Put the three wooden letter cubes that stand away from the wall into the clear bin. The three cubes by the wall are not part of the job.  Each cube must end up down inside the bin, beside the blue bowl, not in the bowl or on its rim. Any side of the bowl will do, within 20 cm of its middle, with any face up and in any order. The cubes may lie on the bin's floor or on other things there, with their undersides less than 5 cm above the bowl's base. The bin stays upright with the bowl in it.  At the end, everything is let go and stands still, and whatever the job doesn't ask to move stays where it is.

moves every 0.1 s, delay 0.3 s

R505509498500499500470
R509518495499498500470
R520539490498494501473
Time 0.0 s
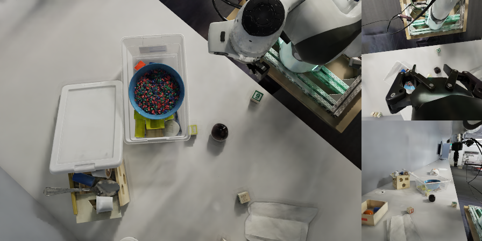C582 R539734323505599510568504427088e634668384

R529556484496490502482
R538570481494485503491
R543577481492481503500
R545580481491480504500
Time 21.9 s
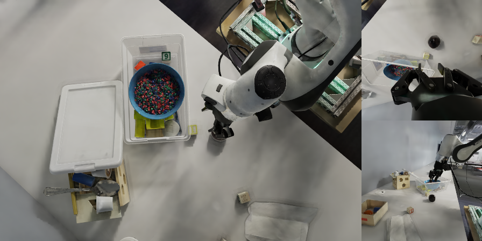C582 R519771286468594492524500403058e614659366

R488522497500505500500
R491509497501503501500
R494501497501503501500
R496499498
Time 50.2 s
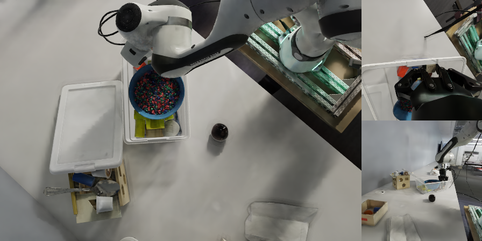C582 R489790344521597507597478506045e578664340

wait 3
R500489500
R500480499
R501459499
R502441498
R503429497
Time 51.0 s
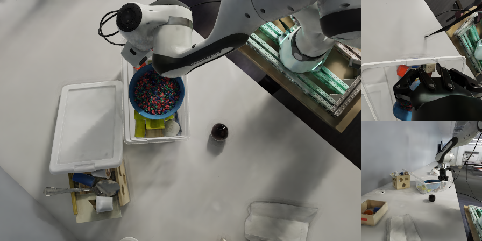C582 R488789344520598506598479507046e579663342

R503425497
R504438499500502499540
R504452500501502499540
R505472501503502498539
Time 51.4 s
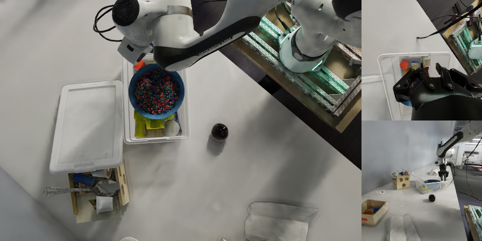C582 R488773342520598506598479508046e584661351

R504486500504502498531
R503495500505502498522
R502498501505502498514
R502498502505502498505
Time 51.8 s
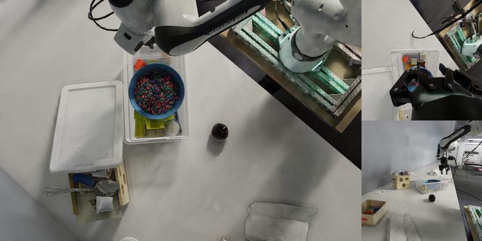C582 R488761342520598502598480508074e588659359

R502498503505502498500
R500498502504501499500
R499498502503501499500
R498499502
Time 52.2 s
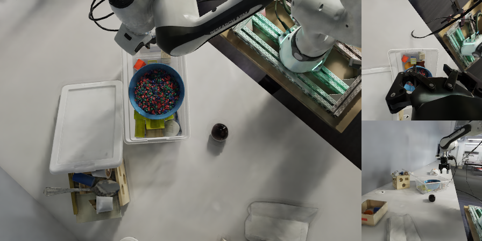C582 R489761342520598503598479508088e588659359

R498500502
R498501502
hold
hold
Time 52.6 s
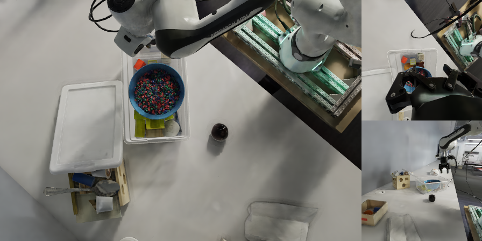C582 R489760342521597506597478506088e588659358

hold
hold
hold
R501500498
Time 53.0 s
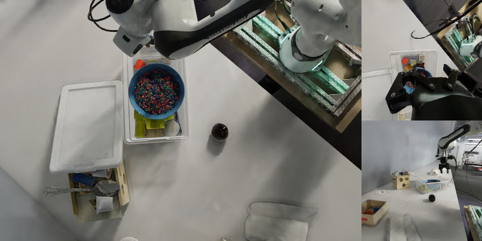C582 R489761343522597507597478505088e587659358

hold
hold
hold
hold
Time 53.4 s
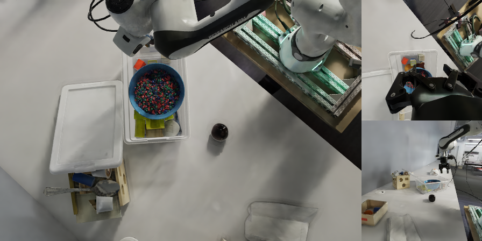C582 R489761343522597507597478505088e587659358

hold
hold
hold
hold
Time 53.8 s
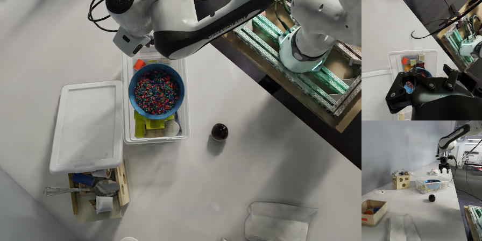C582 R489761343522597507597478505088e587659358

hold
hold
hold
hold
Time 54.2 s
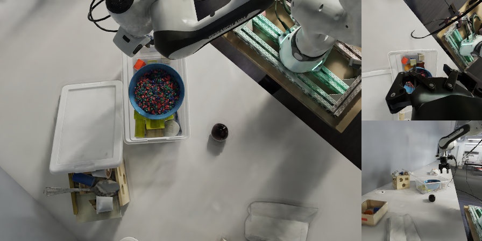C582 R489761342522597506597478505088e587659358

done
